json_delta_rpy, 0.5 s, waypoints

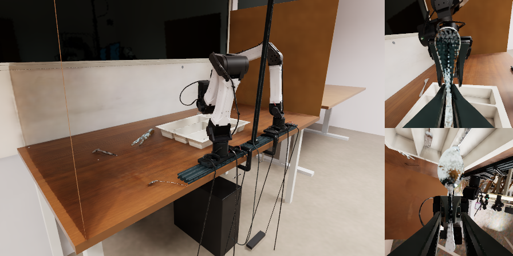R 248 -17 218, -26 84 -47, -90 -39 -20, 32. L 234 17 221, 40 -92 4, -89 -40 -21, 9. Camera -530 913 428, 69 -66 -31, -69 -72 0

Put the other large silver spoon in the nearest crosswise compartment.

{"right": {"position": {"x": 54.2, "y": -48.8, "z": -4.2}, "rotation": {"roll": -9.8, "pitch": -7.0, "yaw": -0.8}, "grip": 0.35}, "left": {"position": {"x": -15.6, "y": 20.7, "z": -12.5}, "rotation": {"roll": 14.5, "pitch": 3.3, "yaw": -0.5}, "grip": 0.00}}
